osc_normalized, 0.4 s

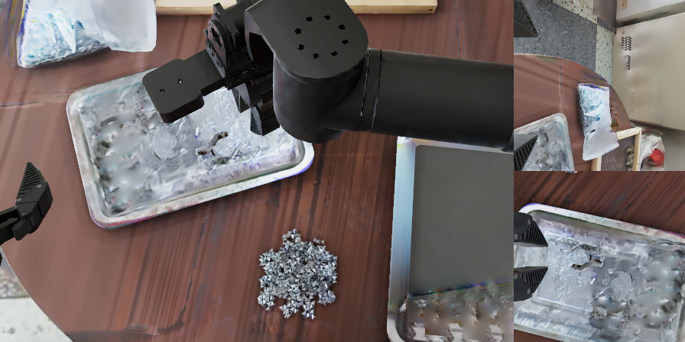R 488 -103 75, 0 0 -100, 97 24 0, 25. L 481 219 129, 79 -16 -59, -17 -98 3, 108. Camera 136 -10 945, 30 -8 -95, -26 -96 0

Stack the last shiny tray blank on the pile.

[-0.048, 0.219, -0.044, 0.006, 0.012, 0.032, 0.53, 0.000, 0.000, 0.000, 0.000, 0.000, 0.000, -1.00]
